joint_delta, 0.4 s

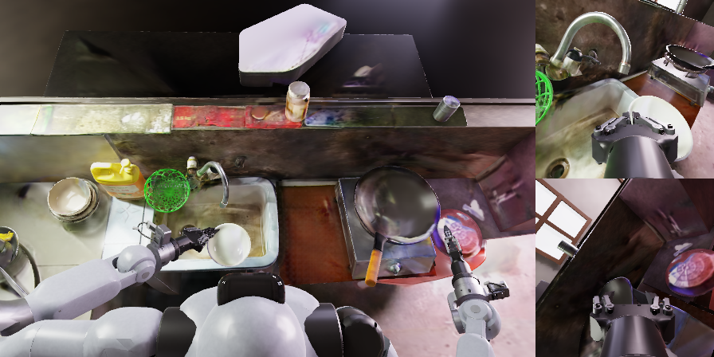R joints -135 54 91 109 120 -20 -5, 286 -646 215, 88 -21 -42, -47 -50 -73, 68. L joints 14 -2 60 -132 -75 5 -3, 342 105 149, 48 -68 -56, -67 -69 27, 6. Camera -5 2 1240, 44 -6 -90, -4 -100 5

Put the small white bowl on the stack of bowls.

R613510370332522524385502 L555656458569456449682494
